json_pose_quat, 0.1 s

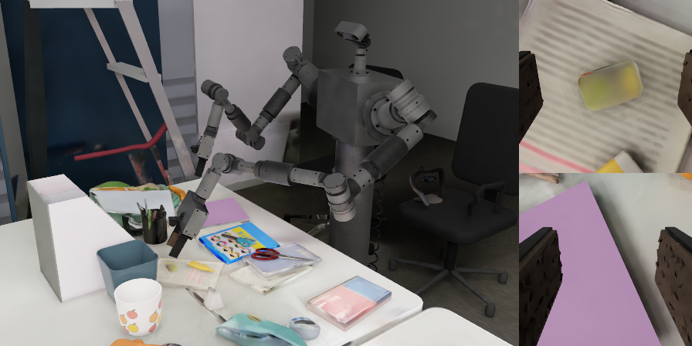R 491 -187 162, 27 -11 -96, -37 -93 0, 41. L 679 228 83, 50 -5 -87, -10 -100 0, 60. Camera 934 1675 846, -32 -88 -34, -94 34 0
{"right": {"position": [0.491, -0.187, 0.162], "rotation": [0.029, 0.971, -0.185, 0.147], "gripper": 0.041}, "left": {"position": [0.679, 0.228, 0.083], "rotation": [0.011, 0.965, -0.048, 0.258], "gripper": 0.060}}

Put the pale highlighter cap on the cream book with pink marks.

{"done": true}
